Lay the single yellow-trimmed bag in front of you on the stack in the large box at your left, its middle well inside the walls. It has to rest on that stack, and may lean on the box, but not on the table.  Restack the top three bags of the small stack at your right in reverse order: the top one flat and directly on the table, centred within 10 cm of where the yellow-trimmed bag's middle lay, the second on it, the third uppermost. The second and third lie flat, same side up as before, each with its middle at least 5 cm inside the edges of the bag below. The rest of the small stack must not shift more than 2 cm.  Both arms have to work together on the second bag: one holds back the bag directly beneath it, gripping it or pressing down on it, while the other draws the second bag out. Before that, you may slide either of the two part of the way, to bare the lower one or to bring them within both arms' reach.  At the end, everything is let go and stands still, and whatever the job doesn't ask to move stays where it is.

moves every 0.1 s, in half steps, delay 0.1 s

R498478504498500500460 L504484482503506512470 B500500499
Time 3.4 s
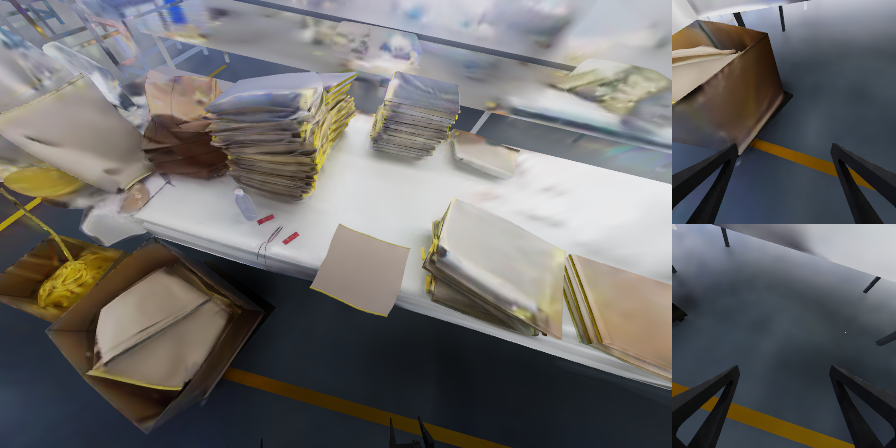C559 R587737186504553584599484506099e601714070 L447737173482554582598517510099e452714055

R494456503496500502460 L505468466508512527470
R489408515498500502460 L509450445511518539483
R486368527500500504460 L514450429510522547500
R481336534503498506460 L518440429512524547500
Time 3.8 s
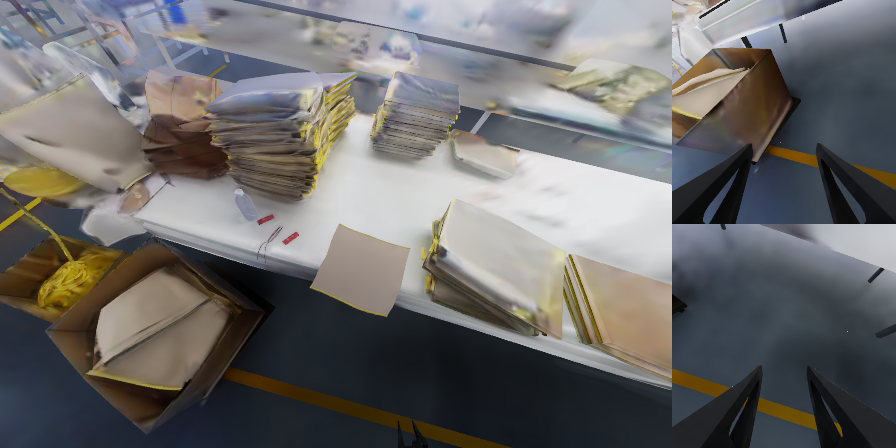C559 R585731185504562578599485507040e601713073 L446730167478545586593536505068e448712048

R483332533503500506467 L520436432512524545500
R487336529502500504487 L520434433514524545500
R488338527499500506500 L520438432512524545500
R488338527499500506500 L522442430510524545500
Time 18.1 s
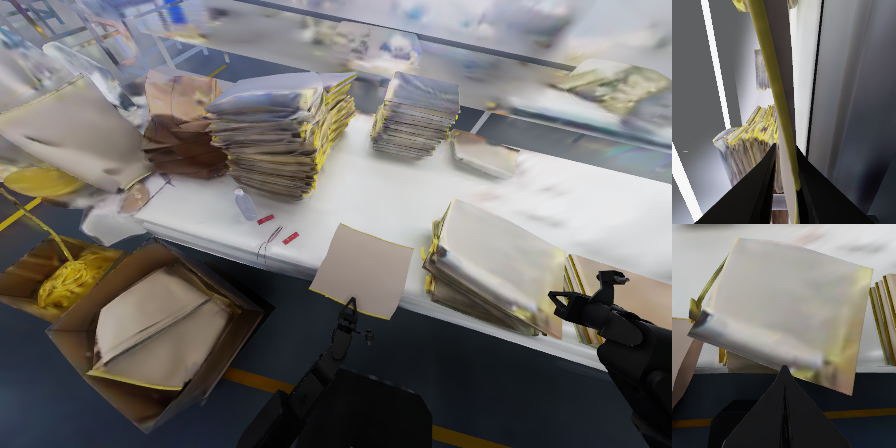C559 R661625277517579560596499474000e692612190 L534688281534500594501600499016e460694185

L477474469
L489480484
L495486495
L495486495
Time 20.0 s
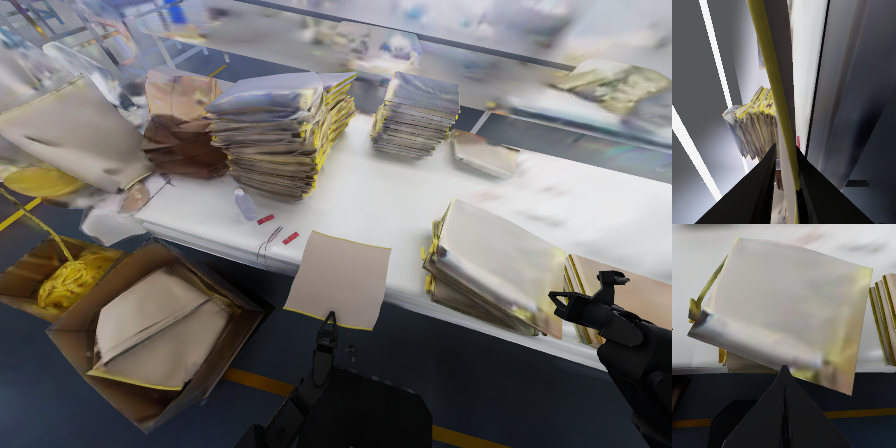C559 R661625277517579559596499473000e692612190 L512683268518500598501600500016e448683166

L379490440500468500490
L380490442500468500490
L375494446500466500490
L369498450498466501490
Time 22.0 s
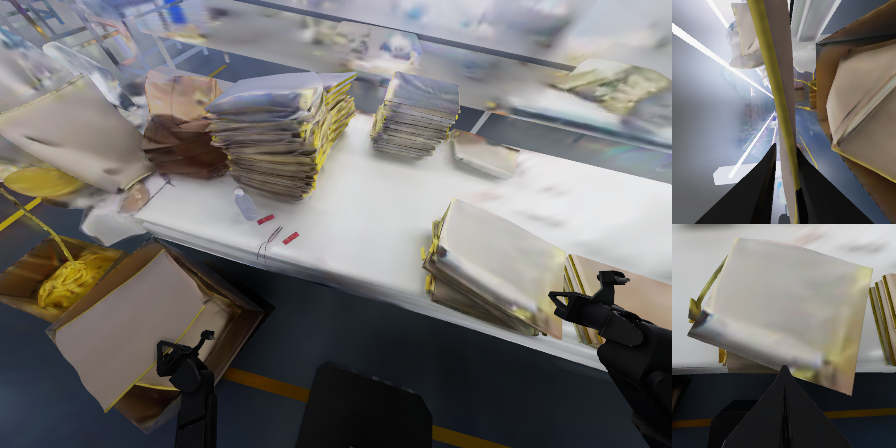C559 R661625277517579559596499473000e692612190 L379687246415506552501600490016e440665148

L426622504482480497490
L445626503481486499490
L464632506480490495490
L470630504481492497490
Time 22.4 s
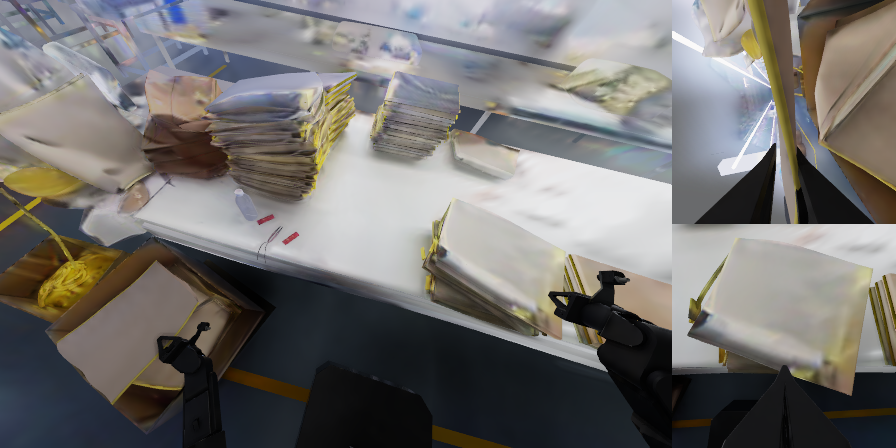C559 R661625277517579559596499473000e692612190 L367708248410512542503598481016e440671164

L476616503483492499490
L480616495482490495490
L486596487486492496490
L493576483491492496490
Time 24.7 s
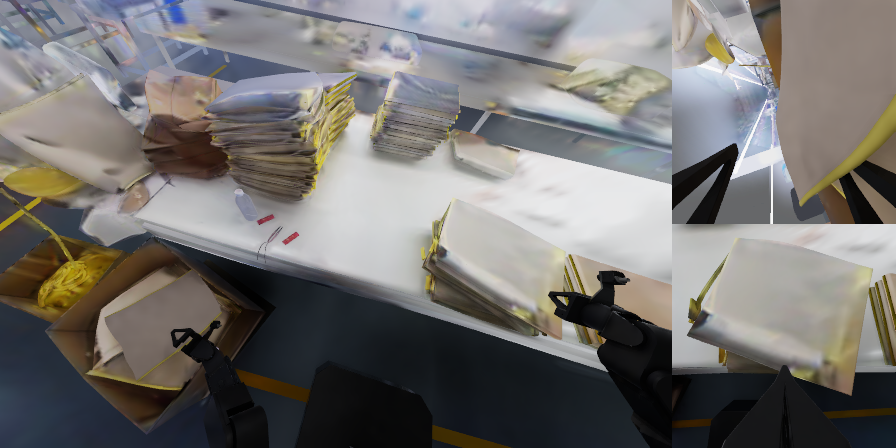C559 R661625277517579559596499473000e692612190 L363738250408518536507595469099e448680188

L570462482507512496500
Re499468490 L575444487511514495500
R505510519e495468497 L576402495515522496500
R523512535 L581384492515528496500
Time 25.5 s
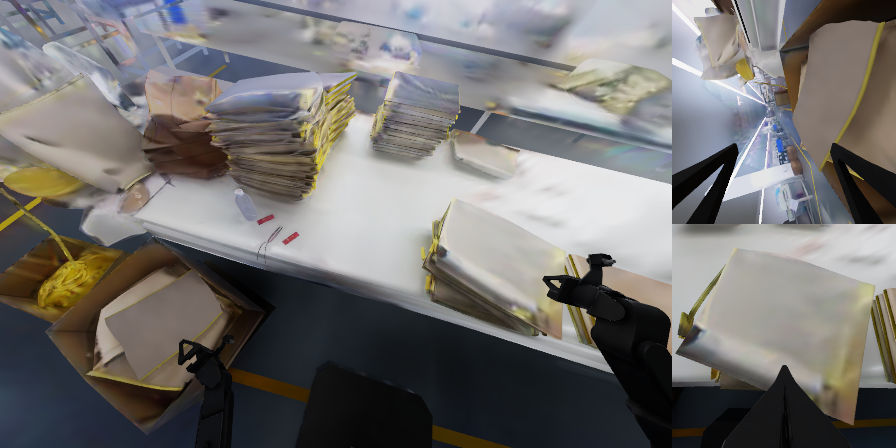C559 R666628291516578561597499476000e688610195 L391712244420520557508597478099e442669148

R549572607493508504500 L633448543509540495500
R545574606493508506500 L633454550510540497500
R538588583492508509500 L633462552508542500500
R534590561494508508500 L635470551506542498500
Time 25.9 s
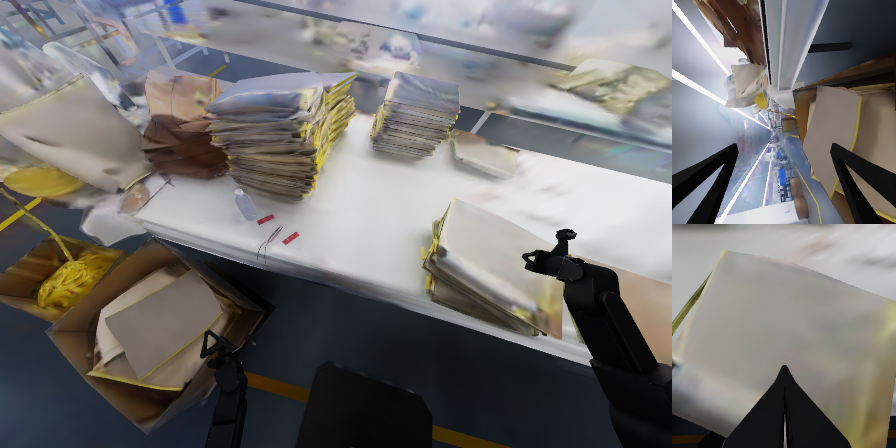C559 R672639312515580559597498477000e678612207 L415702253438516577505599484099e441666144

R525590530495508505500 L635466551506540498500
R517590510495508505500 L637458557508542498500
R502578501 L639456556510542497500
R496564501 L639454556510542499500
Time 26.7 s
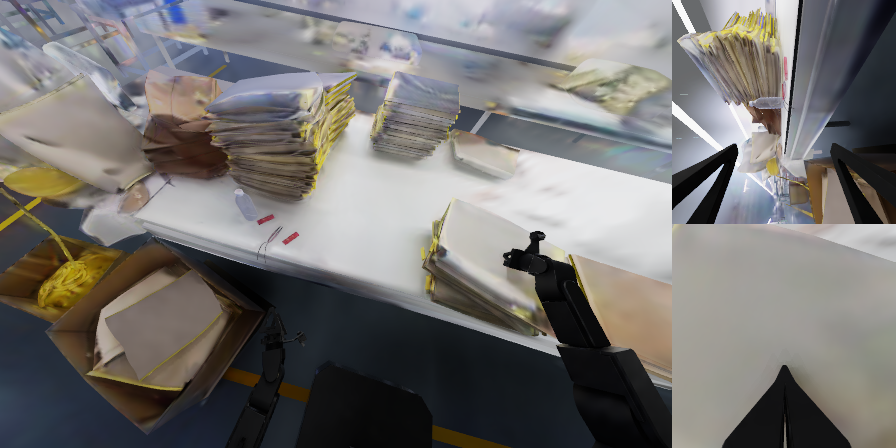C559 R676658319516581557597499474000e673620213 L466691271486509599501600491099e439667157

R479538479 L647454519506536498481
R469534463 L646452510508536498481
R457536450497494503500 L644452503508534498490
R458536447497496503500 L645456496506532498500
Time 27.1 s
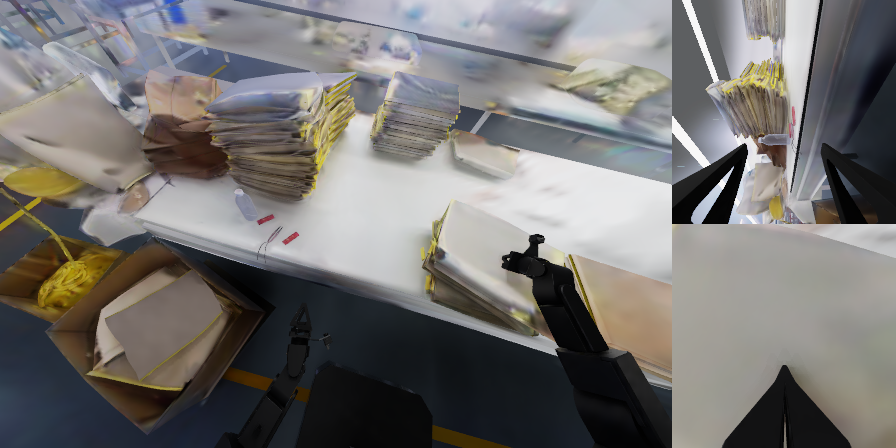C559 R673658315517580557596500472000e675622211 L494685274509506599501600494078e440671168

R456538448497494503500 L644452488506530498500
R456538448494494502500 L643450482506530498500
R456538446494496502500 L643452476505528496500
R458536446496496501500 L642456472505528495500
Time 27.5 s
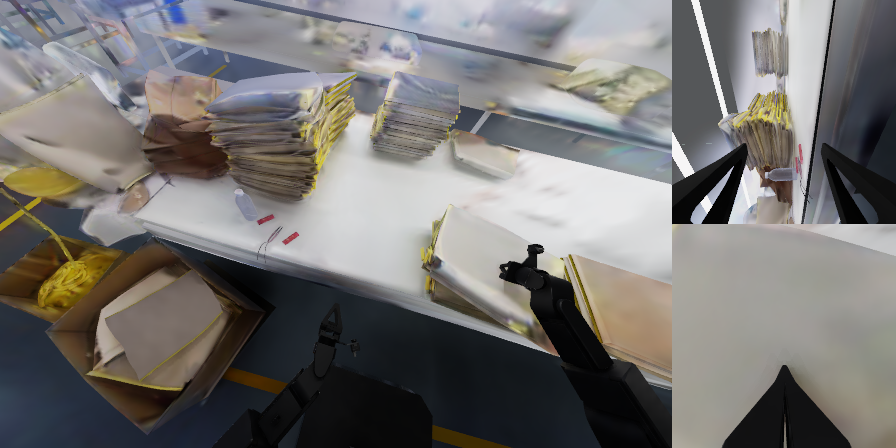C559 R667658307516580558596501472000e681625206 L521679273528505596499600495079e445677181

R459538445494494502500 L644454472507528494500
R462538448494494502500e517530479 L638454473505526495500
R476536465494496502500e511526487 L638454473505528495500
R484538482493498504500 L637452471505528495500
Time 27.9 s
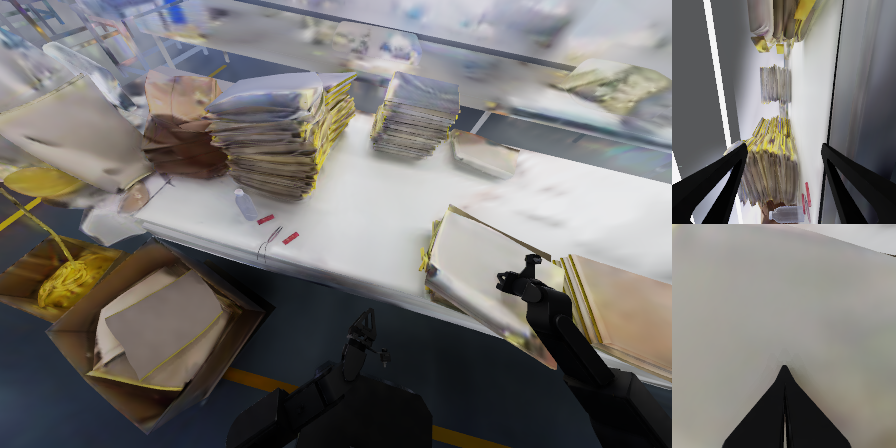C559 R661658299516580558596500473000e684627203 L548673269545503589499600497079e458688196

R495510489494500502500 L635458472505526496500
R497486490494500502500 L635456472505526495500
R496456493 L634466473503522497500
R499436498 L632472475501518498500
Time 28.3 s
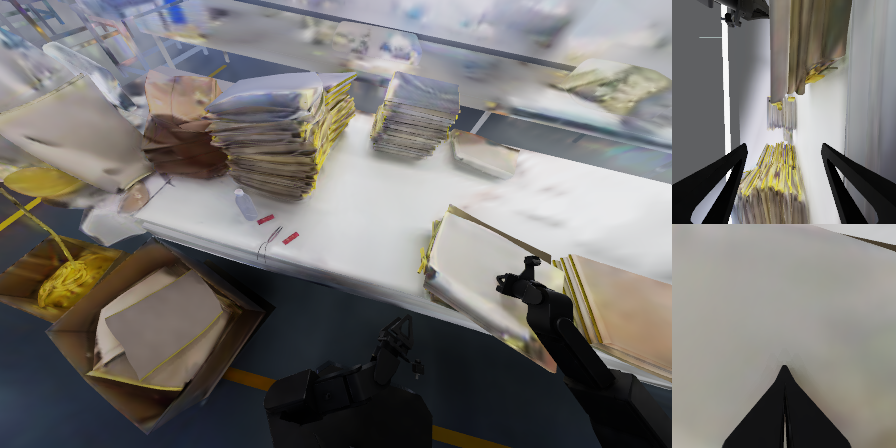C559 R660658297515582555596500473000e684626202 L576665264560500580500600499079e478696212

R496418495 L629490478499510498500
R492420488 L621498480
R475438455 L596510481
R460448424 L571508488
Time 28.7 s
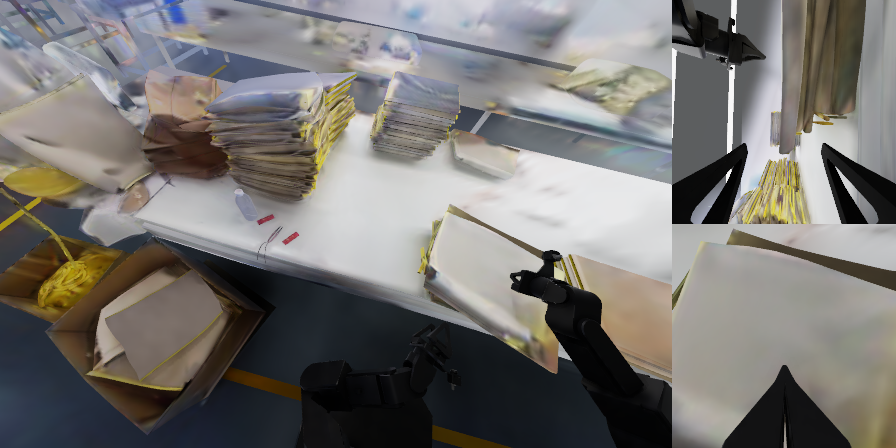C559 R659643294516582555596500472000e685617201 L600661258565498576503600500079e502700221

R450450404502494499500e526436451 L531508500
R446446399503494497500e519424451 L511508503
R451446402503492495500 L499506504
R452456410503492497500 L497504505
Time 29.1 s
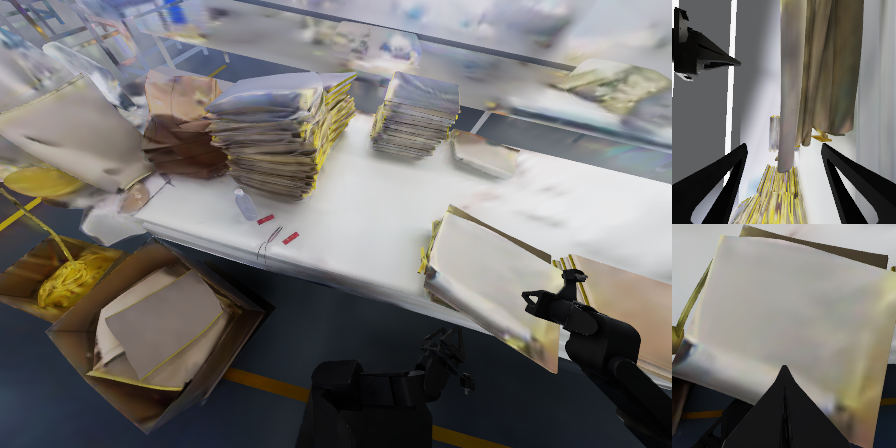C559 R650633276514583554596502472000e688607195 L607662257565499576502600500079e510701222

R468478430 L497504505
R478480450503496495500e499446473 L497504505
R492492473e498460480 L499502504
R502496485
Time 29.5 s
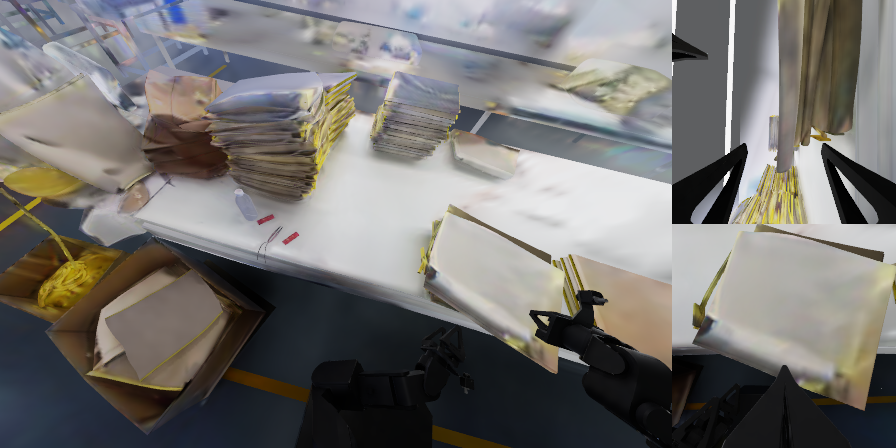C559 R643627264513582556597501474000e688599190 L607662257565499576502600499079e510701222

R507506496
R507508496
R507508496
R507508496
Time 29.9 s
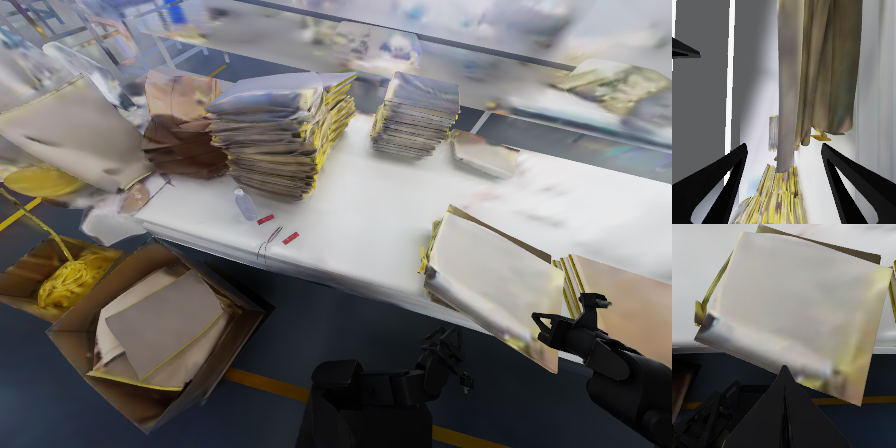C559 R643626264514582556597501475000e688597189 L607662257565499576502600499079e510701222

R505508496
R501504498
R499504498
hold
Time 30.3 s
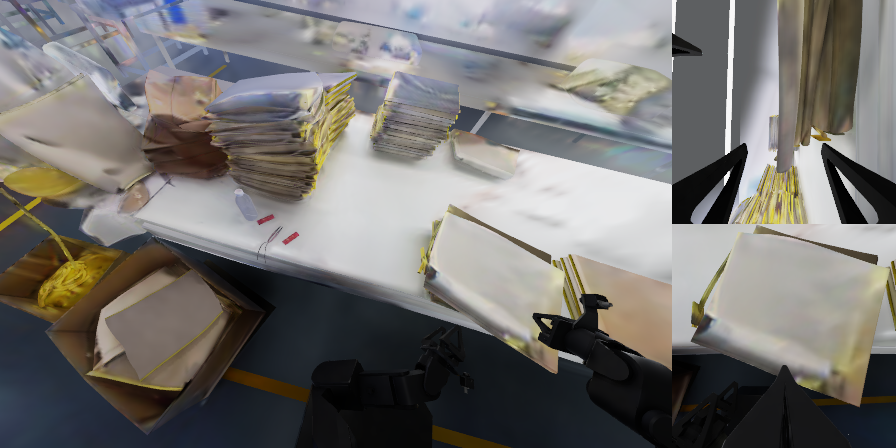C559 R644627263515581556597500474000e688597189 L607662257565499576502600499079e510701222

hold
hold
L512500521501502502500
L525500543
L534500561
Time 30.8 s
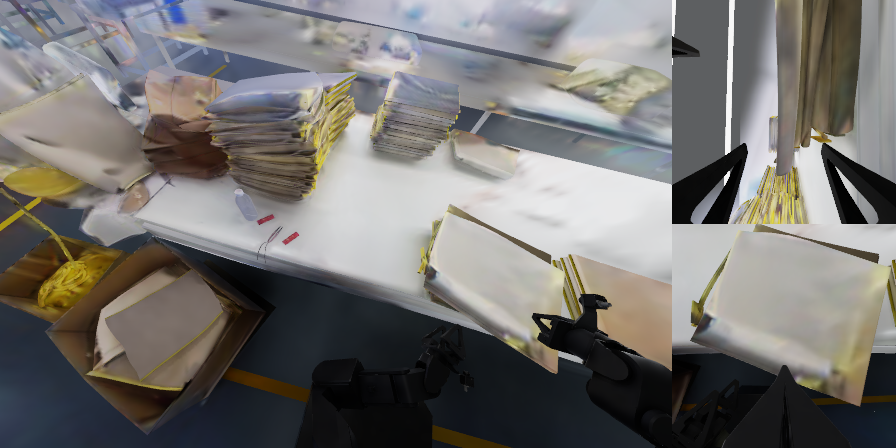C559 R644627263515582556597500474000e688597189 L608662260565500576500600500079e511700223

L539504564
L543502563
L542502559
L538502552
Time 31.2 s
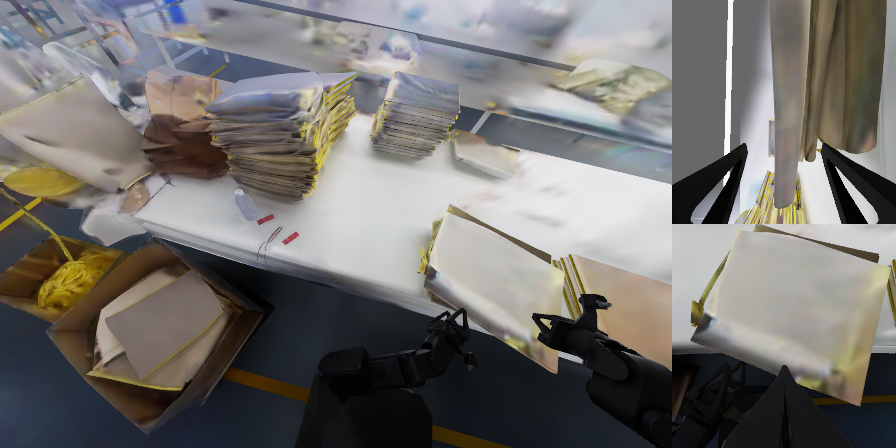C559 R644627263515582556597500474000e688597189 L616662271566500575500600500079e515696229

L535502544
L520502528498500501460
L507500510498500501460
L499498502499500498460
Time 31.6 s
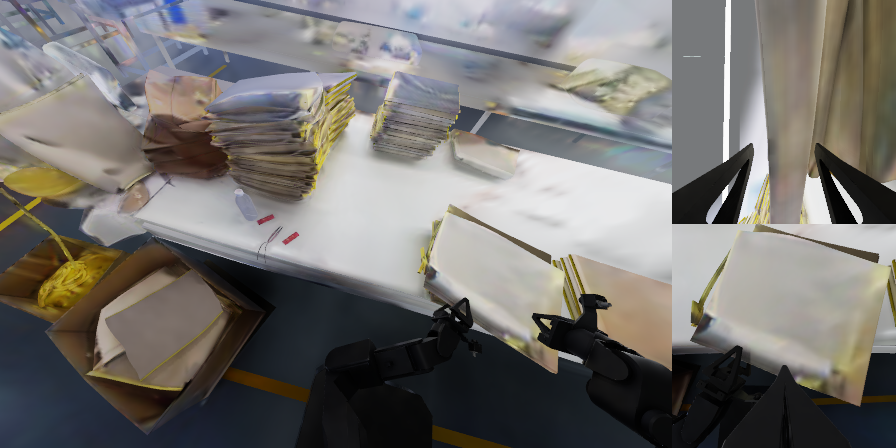C559 R644627263515582556597500474000e688597189 L622663278566501575499600500054e520693233

L500498500499500498460
L500498500499500498469
L499498498499500498473
L499498498499500498473
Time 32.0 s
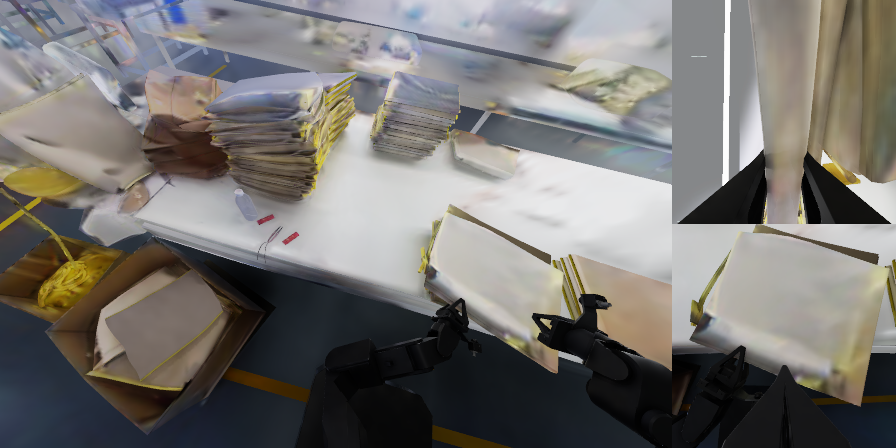C559 R644627263515582556597500474000e688597189 L622663278566501576499600500027e520692233

L499498498499500498473
L499480498
L499462498
L501446498
L501436496
L502450493505502495490
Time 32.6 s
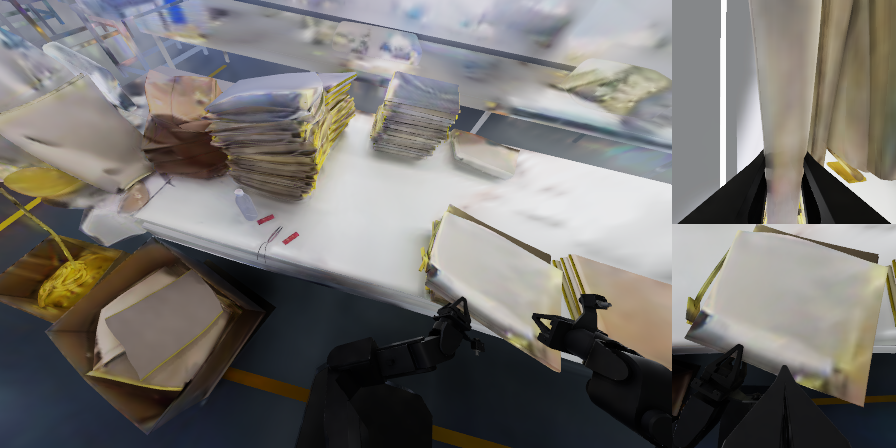C559 R644627263515582556597500474000e688597189 L622660279565504576497600497027e522691234

L504462491505502495490
L502478491
L502480493
L502478493505502495490
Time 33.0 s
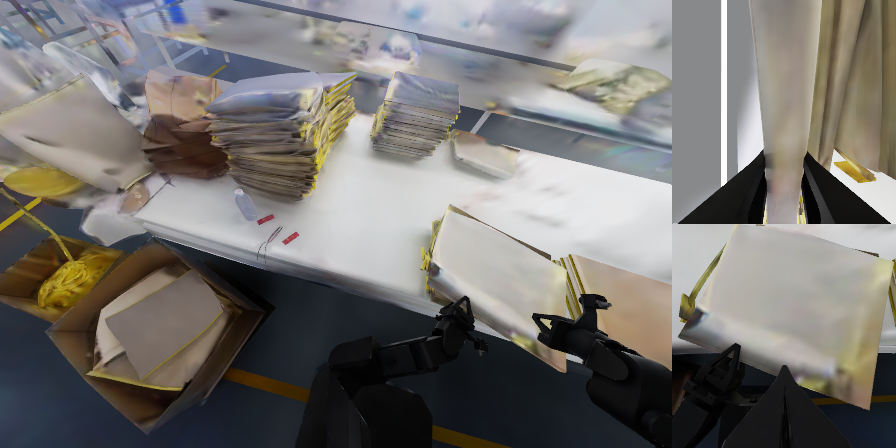C559 R644627263515582556597500474000e688597189 L622657279565503576498600498027e523690235

L502478493505502495490
L502484493
L501490496
L501494498
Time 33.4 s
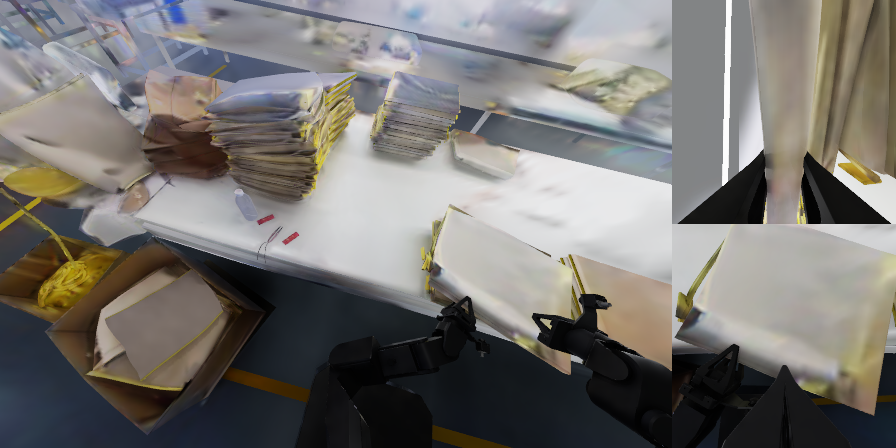C559 R644627263515582556597500474000e688597189 L622655278565501576500600499028e523690235

hold
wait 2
L478500504500498500490
L457500508501496502490
L412504519501490502490
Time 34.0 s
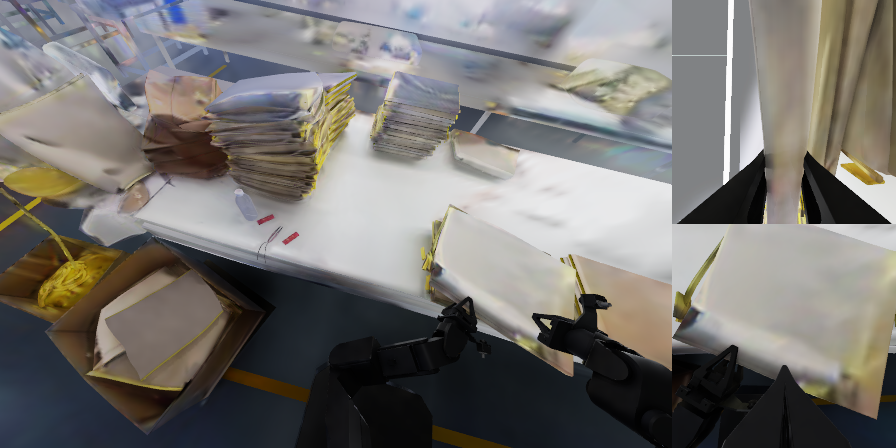C559 R644627263515582556597500474000e688597189 L621653277566500575500600500028e521690235

L379512528499486502490
L359516530496484501490
L355522525496486501490
L353518523498484501490
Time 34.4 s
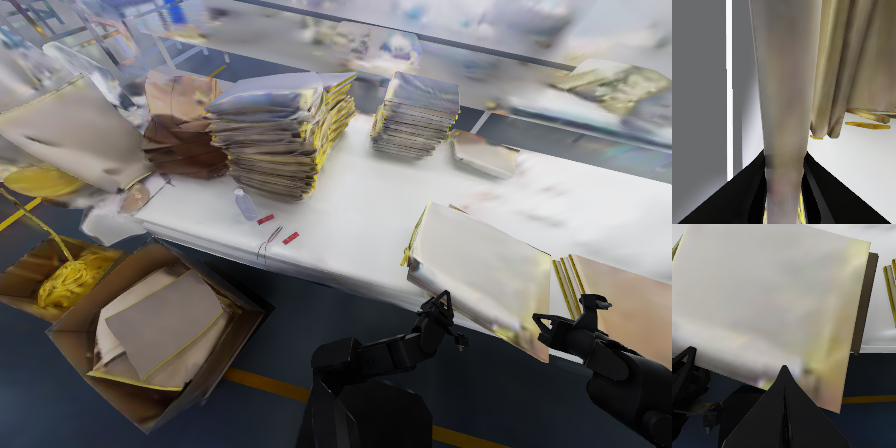C559 R644627263515582556597500474000e688597189 L599652283560499580501600501028e505690233

L351516524499484502490
L355516523499484502490
L355516525499484502490
L355518525497484503490
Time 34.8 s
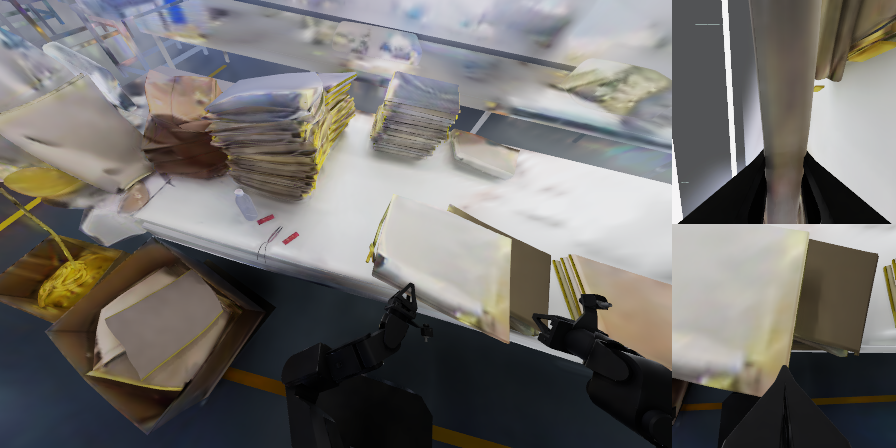C559 R644627263515582556597500474000e688597189 L572652288552498585502600501027e483689225

L353518525497484503490
L351518526497484503490
L351520526495482505490
L351520526495482505490
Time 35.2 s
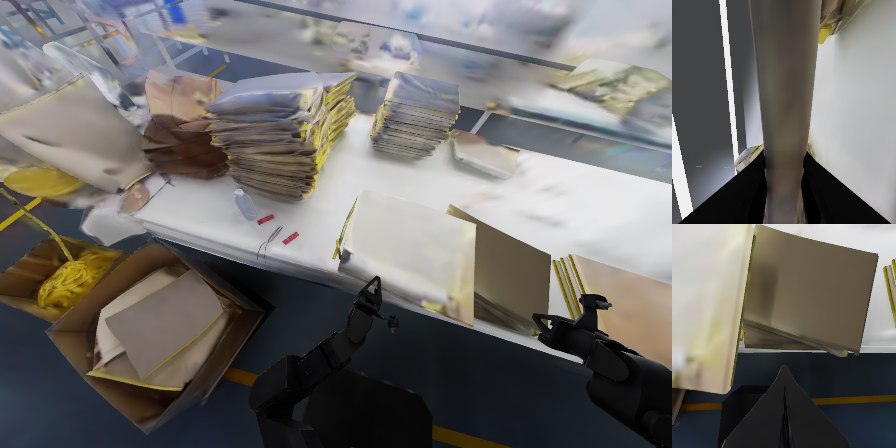C559 R644627263515582556597500474000e688597189 L545651292544497590502600502027e463683213

L349522531495482505490
L352542534493480506490
L357558532493480504490
L405590523491486505490
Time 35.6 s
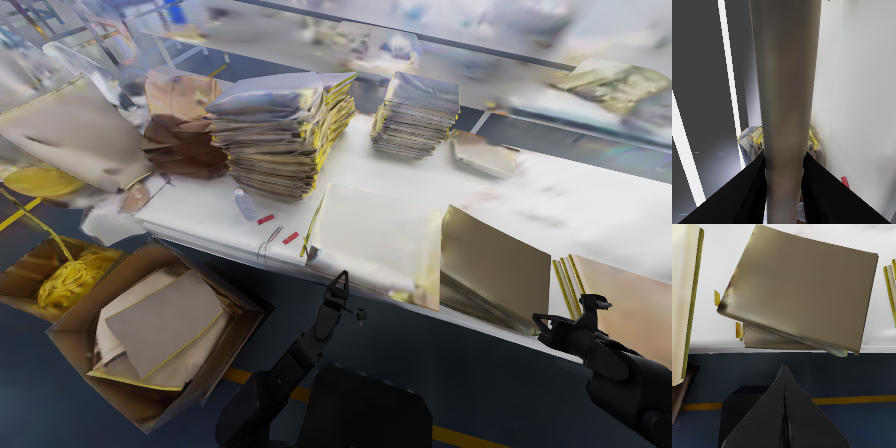C559 R644627263515582556597500474000e688597189 L520652296537495593503600504027e450677200

L440614515491488505490
L477626507490494501490
L496638499488496501490
L503642497486498502490
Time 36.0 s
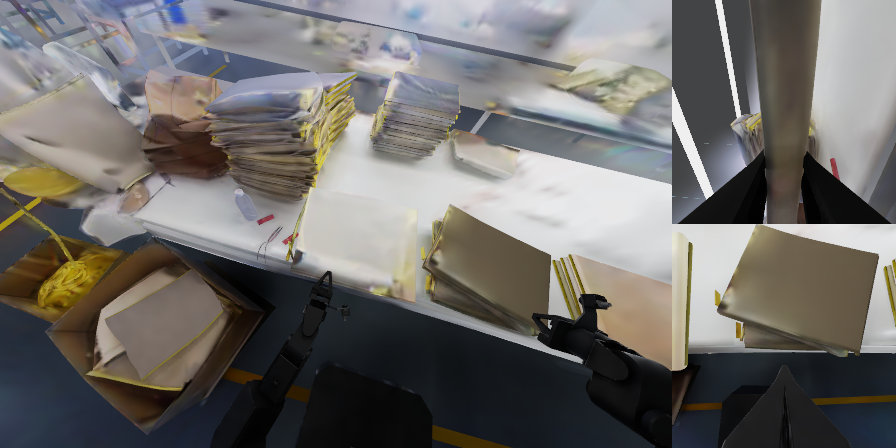C559 R644627263515582556597500474000e688597189 L511666298531493595501600506027e449680192

L501640498486498502490
L503624495488498503490
L506608492488498503490
L520580488490498503490
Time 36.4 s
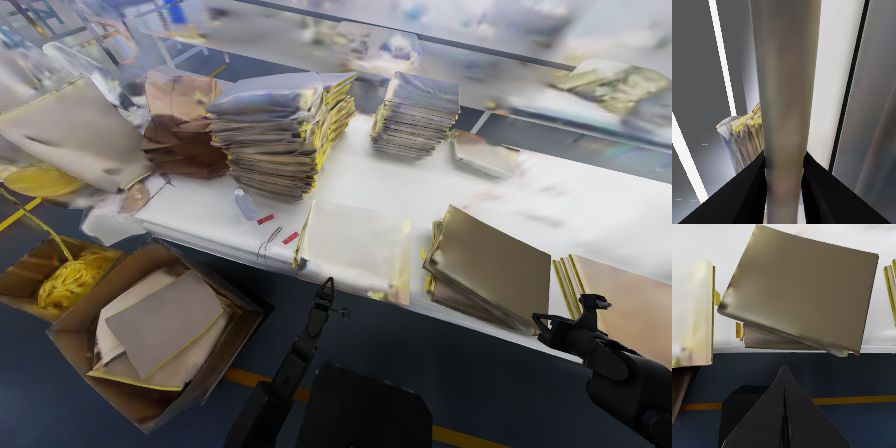C559 R644627263515582556597500474000e688597189 L514684298531495595501600505027e454688189

L533556484490498503490
L529548486492500500490
L521544486
L506534492496500501540
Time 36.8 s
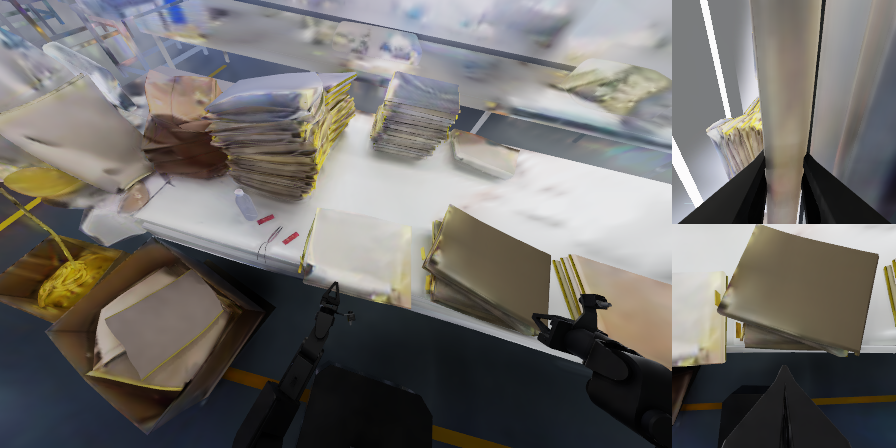C559 R644627263515582556597500474000e688597189 L519692296530498595501600502027e458692188

L496532495495500504540
L491530498493500504540
L491532498493498504522
L491532498493498504508
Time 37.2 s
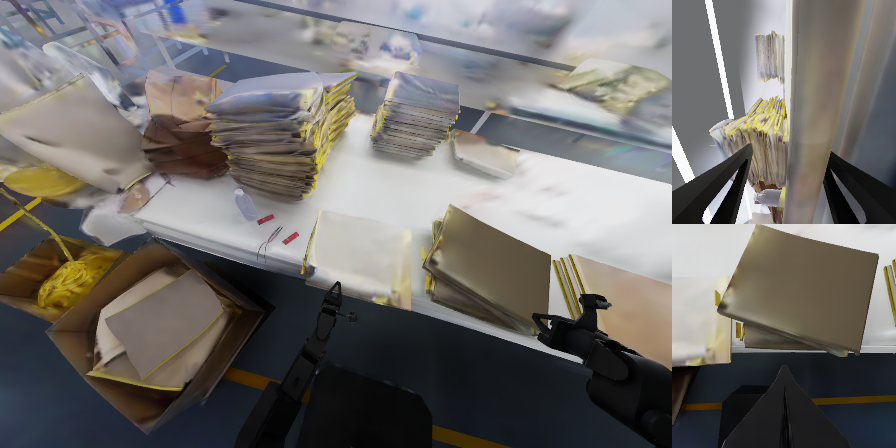C559 R644627263515582556597500474000e688597189 L521692296531496595502600503070e459693188

L493532496493500504500
L495526495495500504500
L495518497
L497514497
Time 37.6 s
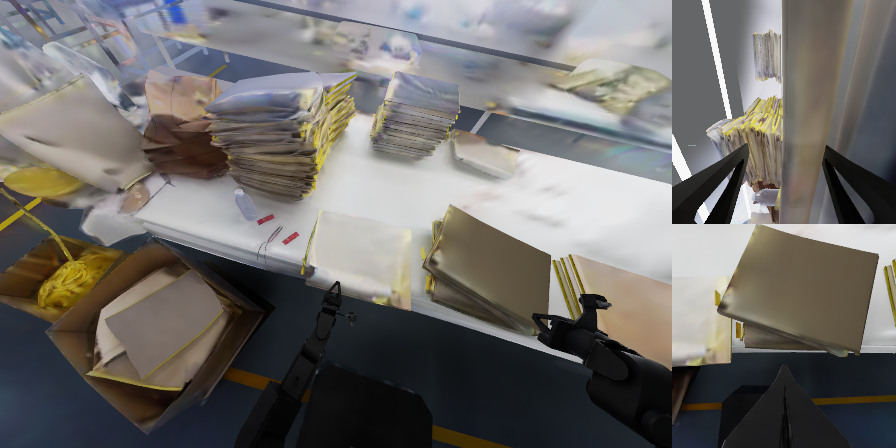C559 R644627263515582556597500474000e688597189 L520694296531498595501600502075e459693188

L497510497
L499508496
L498504499
hold
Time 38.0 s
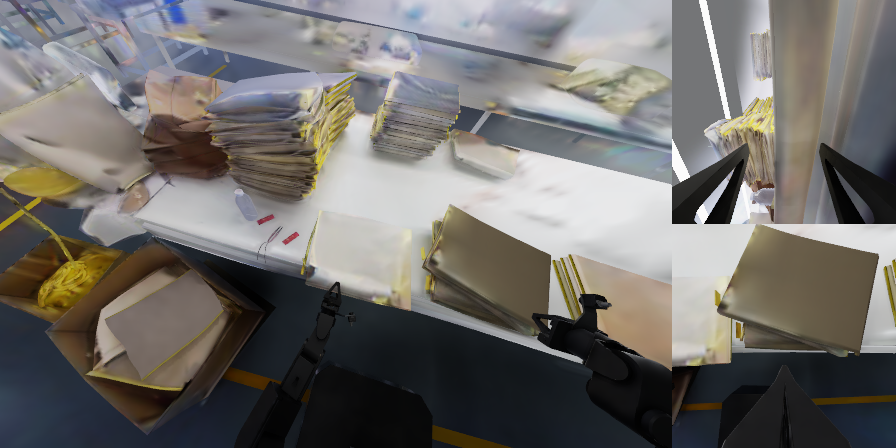C559 R644627263515582556597500474000e688597189 L520696296531499595501600501075e459693187

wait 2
R510510520 L494500479
R522520540 L490500459
R541538570 L490496444
R553552593497506503500e492530529 L492480444
